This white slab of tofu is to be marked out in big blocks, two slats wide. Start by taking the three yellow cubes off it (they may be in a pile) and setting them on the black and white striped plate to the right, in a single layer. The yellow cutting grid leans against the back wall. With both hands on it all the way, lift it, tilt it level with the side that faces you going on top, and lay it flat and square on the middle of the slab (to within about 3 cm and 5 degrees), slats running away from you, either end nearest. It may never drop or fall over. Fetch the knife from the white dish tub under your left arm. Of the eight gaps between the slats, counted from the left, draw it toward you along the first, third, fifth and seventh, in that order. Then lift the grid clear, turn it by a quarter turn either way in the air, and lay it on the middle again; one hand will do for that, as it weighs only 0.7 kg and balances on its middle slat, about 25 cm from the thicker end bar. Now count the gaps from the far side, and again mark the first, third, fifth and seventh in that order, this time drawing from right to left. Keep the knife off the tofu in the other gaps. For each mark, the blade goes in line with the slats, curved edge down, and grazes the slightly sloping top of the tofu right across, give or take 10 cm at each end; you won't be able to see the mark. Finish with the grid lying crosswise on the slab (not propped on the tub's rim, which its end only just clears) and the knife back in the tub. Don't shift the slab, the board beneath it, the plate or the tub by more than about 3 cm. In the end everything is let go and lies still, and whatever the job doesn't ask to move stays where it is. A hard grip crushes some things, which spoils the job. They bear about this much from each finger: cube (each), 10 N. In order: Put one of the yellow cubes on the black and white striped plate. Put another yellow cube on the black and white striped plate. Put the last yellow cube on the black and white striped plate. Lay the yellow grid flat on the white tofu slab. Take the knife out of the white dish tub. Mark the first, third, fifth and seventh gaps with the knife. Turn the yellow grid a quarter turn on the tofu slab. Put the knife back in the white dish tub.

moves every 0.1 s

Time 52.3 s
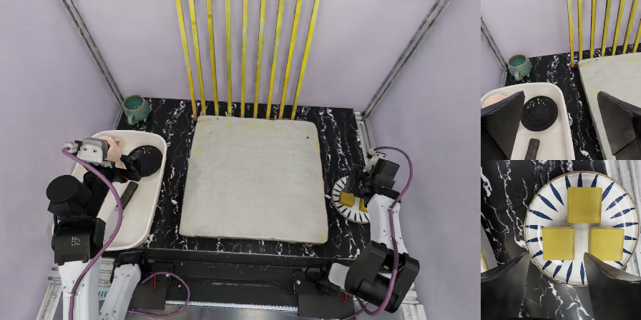C560 R608715349520577560595499469062 L425648346516503599598506483087

R461431495508497501500
R457445522516496501496 L504501511501499500500
R460452543522497500500 L508502522502499499500
R465452560529498499495 L514504543504497498500
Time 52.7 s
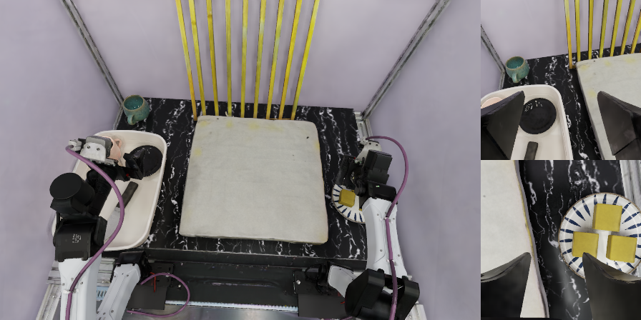C560 R594702355514569571598502479059 L427649349518503598598507481087

R469445572536499498500 L516507559506495497500
R471440579540499498495 L517506573508492497500
R471436581541499498500 L517501579512490496500
R470435580542499498495 L517492580515488495500
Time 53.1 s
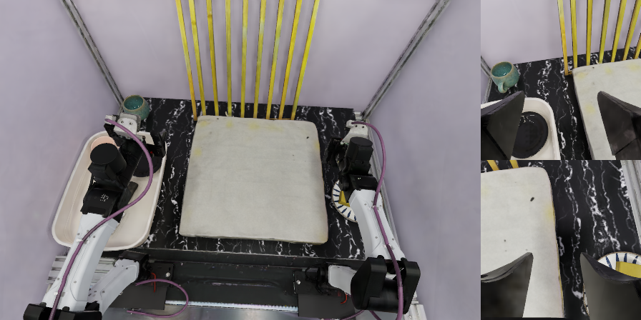C560 R584693377511546588599503486054 L437658372517505598598506483087

R470432579543498498500 L518488579517488495500
R469425579545498498495 L518480577520489494495
R469417578547497499500 L519472577522490493495
R469410577549497498495 L520467577523491493495
